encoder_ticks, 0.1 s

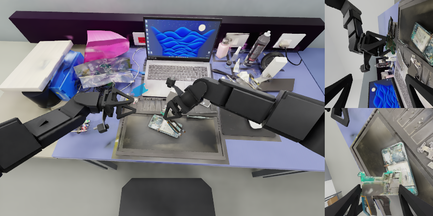R joints -42 26 71 -84 -84 2 60, 478 -3 118, -20 61 -77, 62 -53 -58, 60. L joints 28 -41 -60 69 -45 32 61, 492 139 163, -2 -100 -8, 9 8 -99, 86. Torso joints 26. Base. Camera 218 27 616, 50 0 -86, 0 -100 0
1575,2345,2854,1095,1097,2075,2736,60,2368,1582,1361,2837,1537,2407,2746,86,26,0,0,2048

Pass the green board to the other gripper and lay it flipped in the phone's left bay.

1609,2361,2801,1088,1019,2070,2702,54,2355,1647,1379,2767,1593,2478,2806,86,26,0,0,2048
